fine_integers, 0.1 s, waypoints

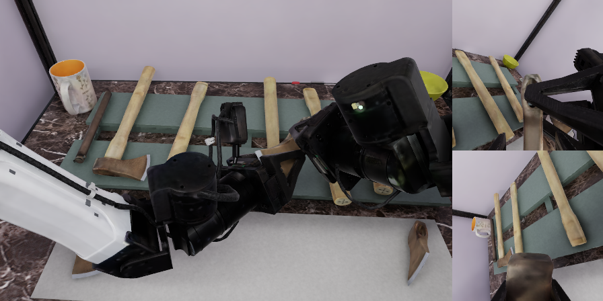R 255 -67 224, 76 40 -52, -19 -63 -75, 36. L 227 -39 208, 71 -71 -1, -56 -57 60, 43. Camera -120 30 562, 71 4 -70, 5 -100 -1
25453,-6662,22362,-21647,6660,-9016,3614,22681,-3880,20844,17405,-1249,13082,4287

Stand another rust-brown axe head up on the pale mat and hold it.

25463,-6643,22391,-21733,6617,-8920,0,22594,-3897,21001,17411,-1258,13087,0
